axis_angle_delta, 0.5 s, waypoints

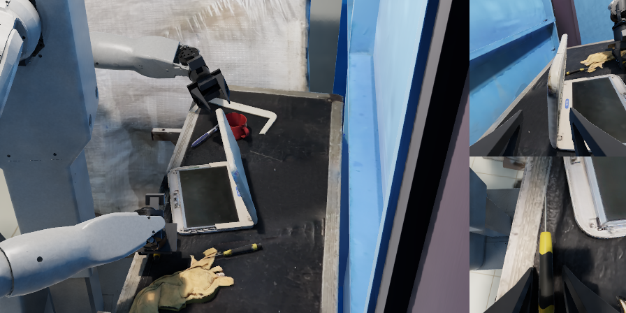R 273 -186 15, 2 56 -83, 100 -5 -1, 32. L 436 164 178, 33 -94 -10, -90 -28 -34, 52. Camera 384 -1293 1139, 5 79 -62, 100 -7 0

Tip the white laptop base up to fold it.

right position: 1.5 -0.9 4.8; rotation: 0.49 -0.80 0.34 8.6; gripper: 5.0
left position: 0.0 0.0 0.0; rotation: -0.06 -0.56 -0.83 0.1; gripper: 5.3
